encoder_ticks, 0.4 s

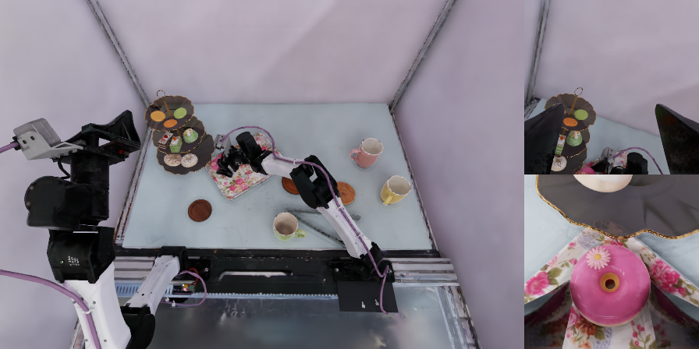R joints 45 147 110 10 -31 -14, 418 207 22, 19 90 -40, 98 -21 -1, 65. L joints 0 42 92 -34 -10 -19, 177 328 555, 95 17 26, 6 -93 37, 83. Camera -176 9 951, 51 2 -86, 1 -100 -2
2556,3724,3296,2158,1693,1883,65,2043,2525,3090,1656,1937,1833,83

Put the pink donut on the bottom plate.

2550,3666,3273,2142,1688,1881,61,2030,2533,3088,1644,1922,1838,84
